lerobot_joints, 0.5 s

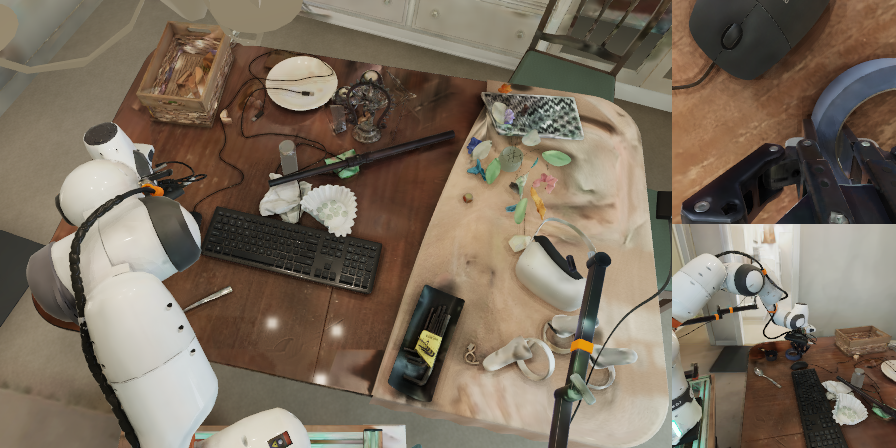R joints 28 54 0 -87 -1 142 -12, 616 323 14, 0 -1 -100, -64 76 0, 17. Camera 20 -151 1130, 45 0 -89, 1 -100 1
{"j1.pos": 28.0, "j2.pos": 53.7, "j3.pos": -0.3, "j4.pos": -87.1, "j5.pos": -0.8, "j6.pos": 141.6, "j7.pos": -12.1, "grip.pos": 20}

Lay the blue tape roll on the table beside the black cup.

{"j1.pos": 28.0, "j2.pos": 54.6, "j3.pos": -0.3, "j4.pos": -85.9, "j5.pos": -0.8, "j6.pos": 141.4, "j7.pos": -12.1, "grip.pos": 47}
